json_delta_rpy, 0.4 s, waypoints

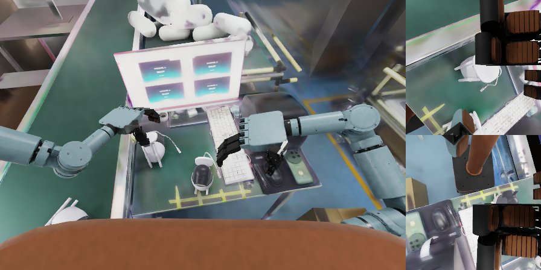R 348 -133 276, -18 -24 -95, -50 -81 30, 122, tips -78 -50 122, -115 -188 106, -89 -199 102, -14 -81 61, 5 -92 52. L 507 225 208, -17 -17 -97, 98 2 -18, 104, tips -77 61 116, -100 178 110, -76 190 106, -12 82 60, 8 91 52. Base. Camera 62 3 775, 62 2 -79, 1 -100 -1

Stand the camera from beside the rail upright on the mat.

{"right": {"position": {"x": 0.1, "y": 0.3, "z": -0.1}, "grip": 0.85, "thumb": {"thumb_x": 0.4, "thumb_y": -0.8, "thumb_z": -0.3}, "index": {"index_x": 0.5, "index_y": 0.8, "index_z": 0.5}, "middle": {"middle_x": 0.3, "middle_y": 0.5, "middle_z": 0.3}, "ring": {"ring_x": 0.0, "ring_y": -0.3, "ring_z": 0.6}, "little": {"little_x": 0.0, "little_y": -0.1, "little_z": 0.4}}, "left": {"position": {"x": 9.3, "y": 11.3, "z": -3.0}, "rotation": {"roll": 0.0, "pitch": 0.0, "yaw": -0.1}, "thumb": {"thumb_x": 0.1, "thumb_y": 0.0, "thumb_z": 0.0}, "index": {"index_x": -0.1, "index_y": 0.2, "index_z": -0.1}, "middle": {"middle_x": -0.1, "middle_y": 0.1, "middle_z": -0.1}, "ring": {"ring_x": 0.0, "ring_y": 0.2, "ring_z": 0.5}, "little": {"little_x": 0.0, "little_y": 0.0, "little_z": 0.1}}}
